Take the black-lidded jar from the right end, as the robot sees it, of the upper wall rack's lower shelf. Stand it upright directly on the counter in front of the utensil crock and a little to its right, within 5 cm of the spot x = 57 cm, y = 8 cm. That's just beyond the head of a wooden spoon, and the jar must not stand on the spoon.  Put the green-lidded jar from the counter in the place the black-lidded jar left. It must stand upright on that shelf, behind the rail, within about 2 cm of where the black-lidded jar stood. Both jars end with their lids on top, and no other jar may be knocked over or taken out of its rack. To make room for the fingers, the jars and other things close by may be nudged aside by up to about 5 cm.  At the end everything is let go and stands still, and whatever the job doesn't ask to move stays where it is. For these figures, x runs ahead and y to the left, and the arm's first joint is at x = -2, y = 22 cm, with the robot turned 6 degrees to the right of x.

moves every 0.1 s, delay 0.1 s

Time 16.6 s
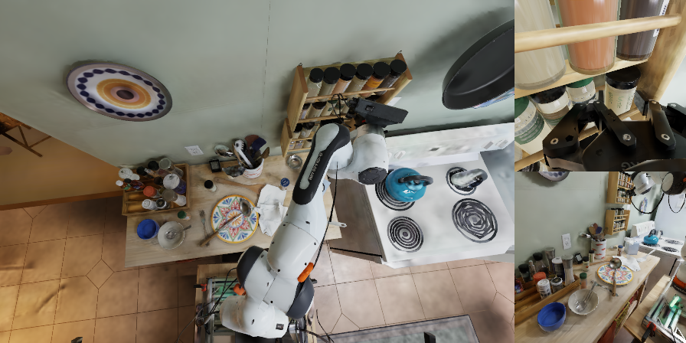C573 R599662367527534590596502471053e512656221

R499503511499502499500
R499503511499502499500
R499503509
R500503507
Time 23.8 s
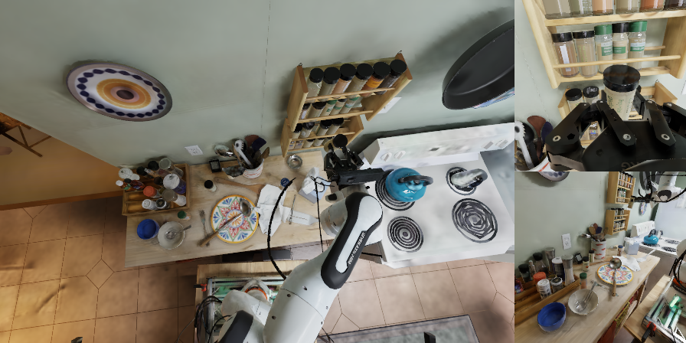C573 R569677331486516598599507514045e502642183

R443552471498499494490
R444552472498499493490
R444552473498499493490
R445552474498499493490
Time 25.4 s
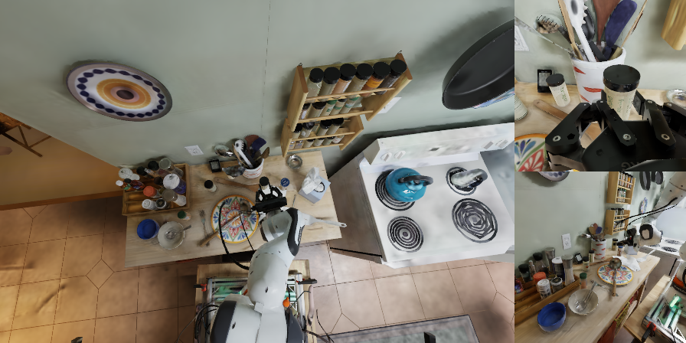C573 R507764315475534591597505525045e500644196

R502530516502503495490
R505512515502503495490
R506500512502503495490
R506493510502503496490
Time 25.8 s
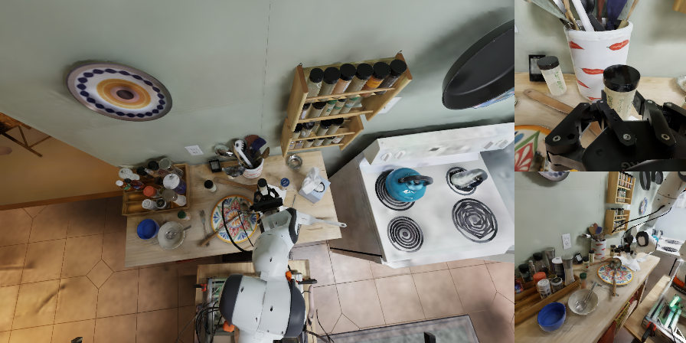C573 R506777317476535591597504524045e503648209

R506491508502502496490
R506491507502502496490
R505492506502502496490
R505493504501502496490
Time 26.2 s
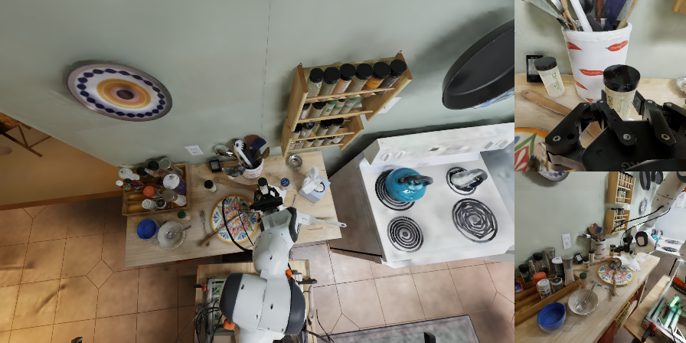C573 R506776318477534591597503524045e503648210

R504495502501502497490
R503497499
R503497498
R503497498
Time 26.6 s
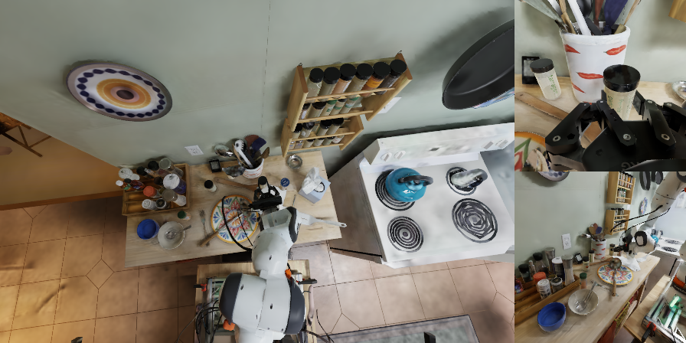C573 R506775319479533592597500522045e503648210

R502497498
R501498498
R499500498
R498501498
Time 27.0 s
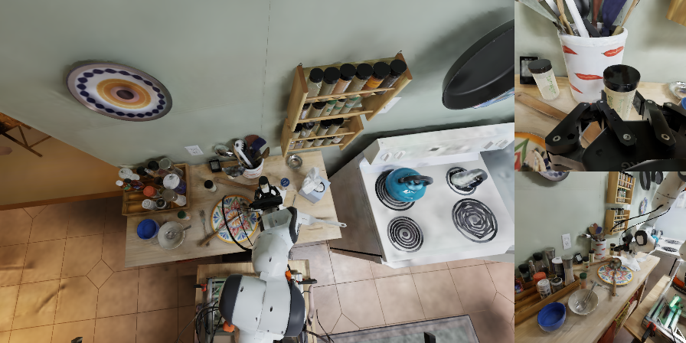C573 R507774319480533592598499522045e503648209

R498501498
R499501498
hold
hold
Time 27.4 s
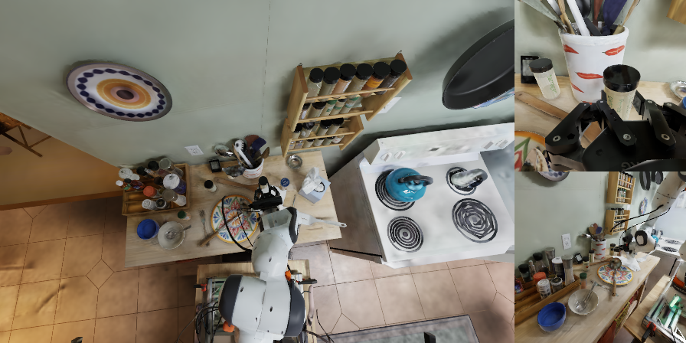C573 R507774319480534592598500522045e503648209

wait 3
R501501505
R502503510
R505507521501502501490
R507512531501504501490
R509515537500505501490
R509519538500504500490
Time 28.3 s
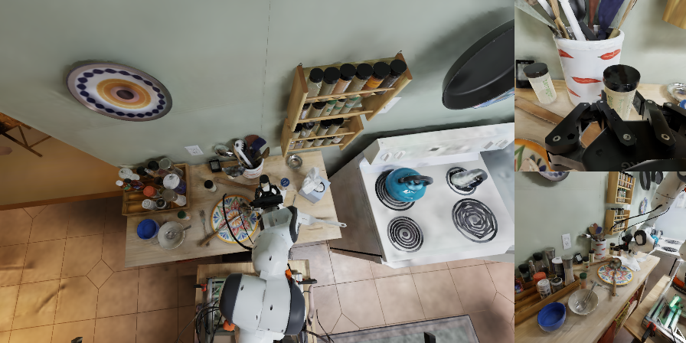C573 R509773323483532593598500518045e504649211

R507524533499503500490
R505528526
R502531519
R500532513
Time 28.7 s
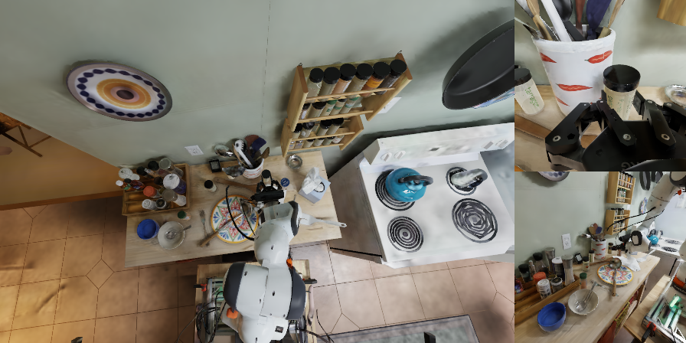C573 R511777330485532594599501515045e505652217

R499529510
R498526509
R498521509
R498517509
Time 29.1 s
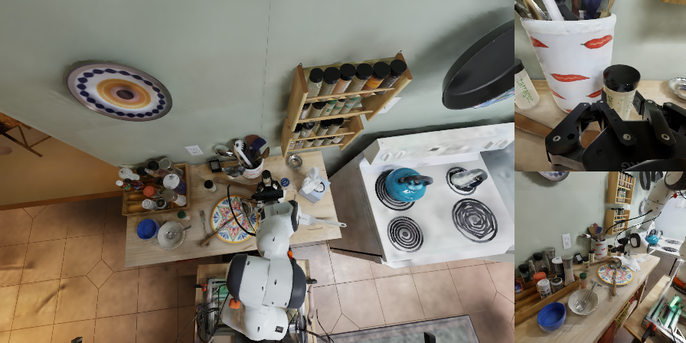C573 R511782330485533593599501515045e506655221

R499513508500500499514
R499511508500500499510
R498509507500499499510
R497509507500499499505
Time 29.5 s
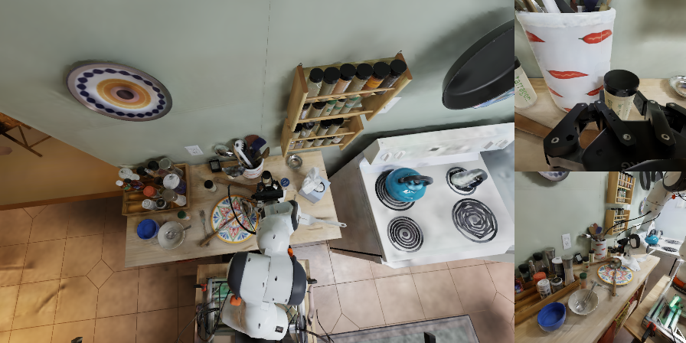C573 R512783331486533593599501514055e507656223

R497511505
R498511504
R499510503
R501507502
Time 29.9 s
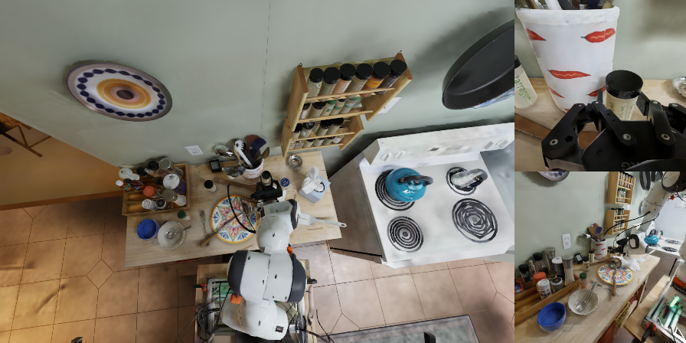C573 R510785332485533593599500516055e507657224

R502503501
R503500500
R502497499
R501497499
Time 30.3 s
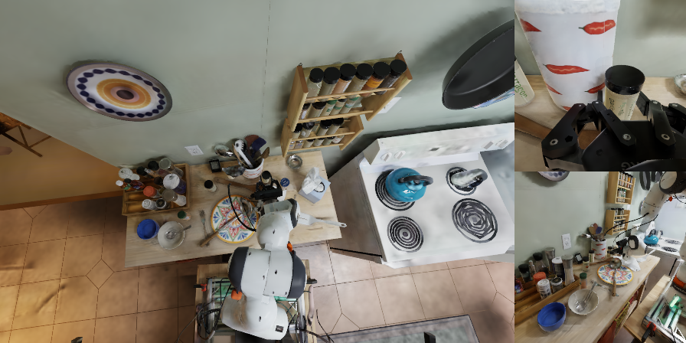C573 R511787333486533593599500515055e507658226

R499497499
R499497499
R499497499
R499497499
R500497499
R500497499
R500498498
R500498498
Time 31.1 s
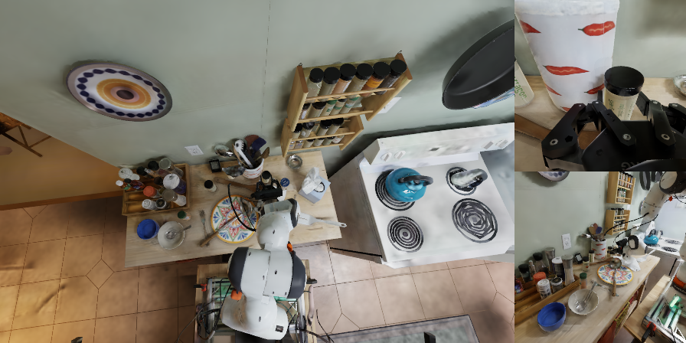C573 R511786333486533593599500515055e507658225

R500499498
R500500498
R500501497
R500501497
hold
